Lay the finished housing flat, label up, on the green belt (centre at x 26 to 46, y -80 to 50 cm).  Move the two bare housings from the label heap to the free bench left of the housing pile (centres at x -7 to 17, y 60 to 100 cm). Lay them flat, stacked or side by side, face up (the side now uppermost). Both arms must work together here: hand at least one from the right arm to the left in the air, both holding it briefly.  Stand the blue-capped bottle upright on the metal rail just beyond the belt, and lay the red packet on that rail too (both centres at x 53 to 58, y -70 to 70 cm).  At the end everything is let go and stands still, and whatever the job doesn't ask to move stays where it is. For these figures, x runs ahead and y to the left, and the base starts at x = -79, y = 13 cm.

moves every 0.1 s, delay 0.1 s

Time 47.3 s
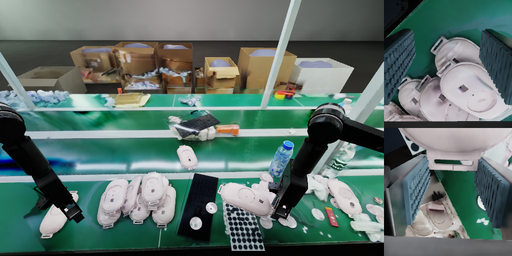C537 R567644321500600500539500592036 L407640317499600500426500567051 E500537

R457474500500491500490 L542469504500519500500
R457474499500491500490 L541470505500518500500
R457473499500491500490 L541470504500518499500
R457473500500491500490 L541469504501518499500
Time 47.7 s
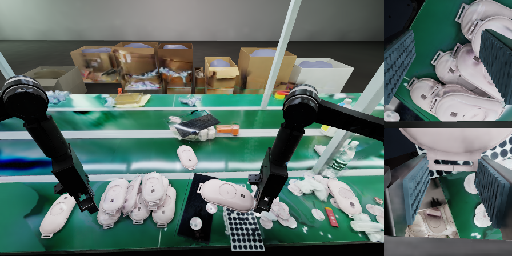C537 R549633321500600500527500596036 L425627319500600500447500585051 E500537

R457473500500491500490 L541469504501518500500
R457474499500491500490 L542470504500518500500
R457474499500491500490 L542470504500518500500
R457473499500491500490 L541470503500518500500
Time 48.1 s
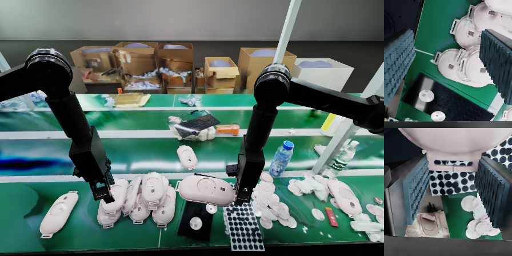C537 R531622322500600500514500599036 L442614321500600500471500596051 E500537

R457473499500491500490 L541470503500518500500
R457474499500491500490 L541470503500517500500
R457474499500491500490 L541469503500517500500
R475485498500495500490 L524482502500510500500
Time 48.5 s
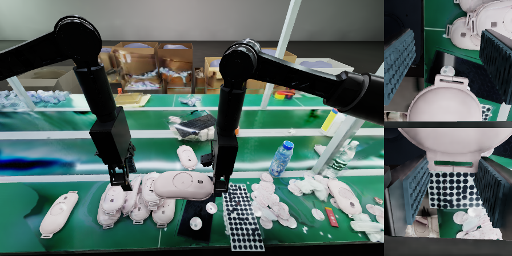C537 R513610322500600500501500600036 L459601322500600500497500600051 E500537

R493496498 L507496500
hold
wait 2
R501490503
R502479506500499500490
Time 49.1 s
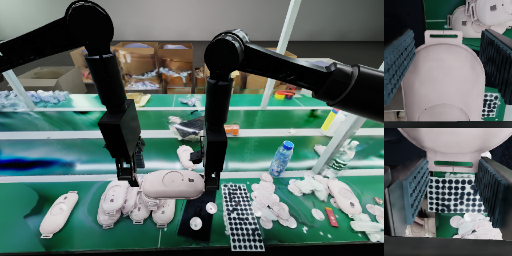C537 R511608322500600499500501600036 L461599322500600501500499600051 E500537

R501475505
R501475502
R500485501
R500496500
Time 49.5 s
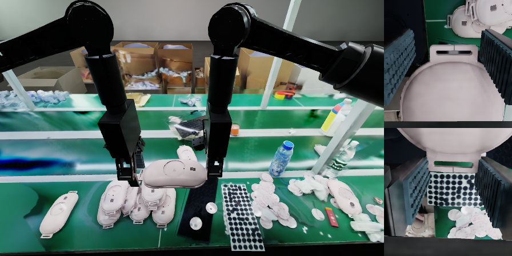C537 R512598324500600500499500600036 L461599322500600501500499600051 E500537

hold
hold
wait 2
L500501500500500500468
L500500500500500500468
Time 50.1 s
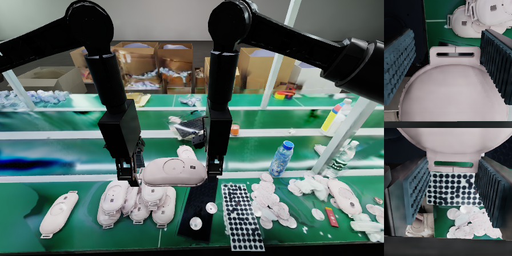C537 R512598323500600500498500600036 L461599322500600501500499600043 E500537

L500500500500500500477
L500501500500500500484
L500500500500500500484
L500500500500500500484
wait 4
R500500500500499500518
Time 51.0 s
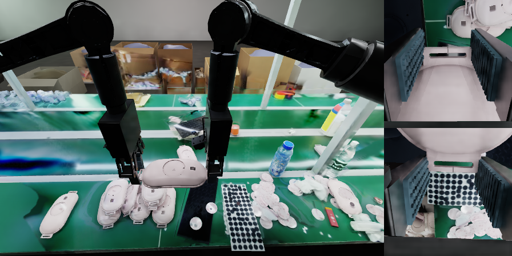C537 R512598323500600500498500600036 L461599322500600501500499600036 E500537

R500500500500499500518
R500500500500500500516
R500500500500500500506
hold
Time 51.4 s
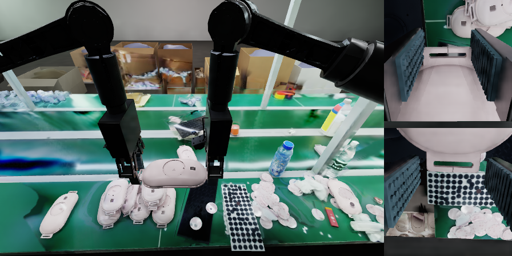C537 R512598323500600500499500600051 L461599322500600501500499600036 E500537

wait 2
R500486500
R500471500
R499464500
R499464500
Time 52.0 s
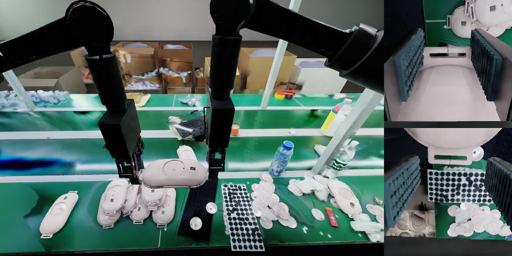C537 R512589323500600499499501600051 L461599322500600501500499600036 E500537

R500480500
R500495499
hold
hold
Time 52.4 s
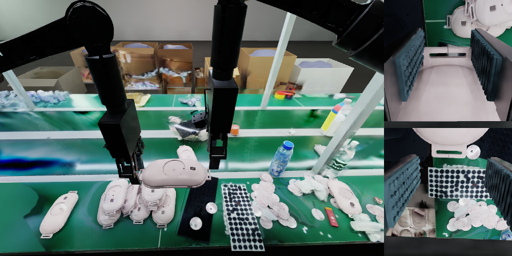C537 R512583323500600500499500600051 L461599322500600501500499600036 E500537

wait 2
B498505500
B496509500
B494513500
B492516500
B491517500
B491518500
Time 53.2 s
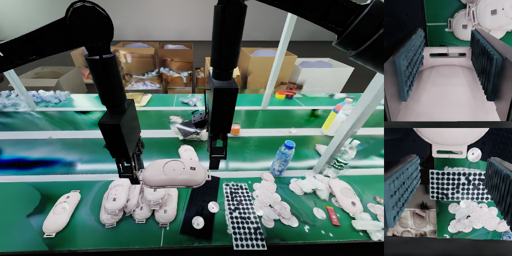C537 R514578322500600500499500600051 L464594321500600501500499600036 E500537

B491518500
B491517500
B491517500
B491517500
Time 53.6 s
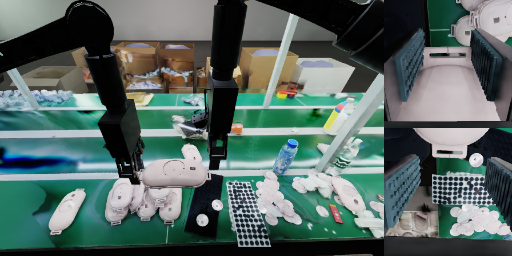C537 R514578319500600500501500600051 L463594318500600501502499600036 E500537

B492517500
B492517500
B492517500
B491517500
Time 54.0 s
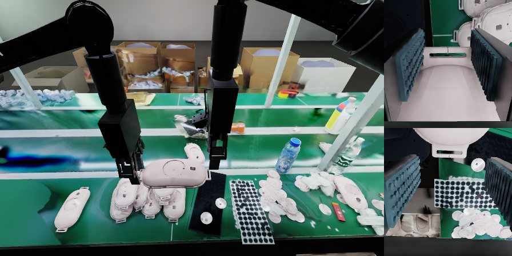C538 R513582324500600500499500600051 L462598323500600501500499600036 E500537

B491517500
B491517500
B491518500
B494513500
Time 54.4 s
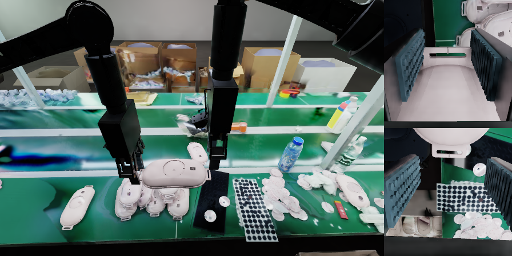C538 R514587323500600500498500600051 L463603321500600501499499600036 E500537

B496509500
hold
hold
hold
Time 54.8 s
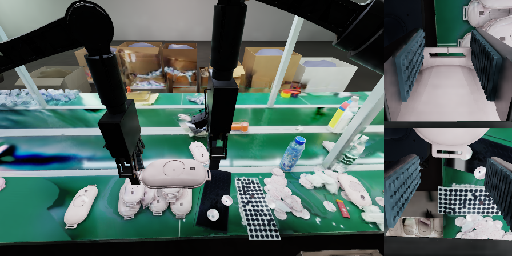C537 R513581320500600500500500600051 L462597319500600501501499600036 E500537

hold
L499502503500499499490
L494506509500495497490
L486512518499489495490
L477518527498483494490
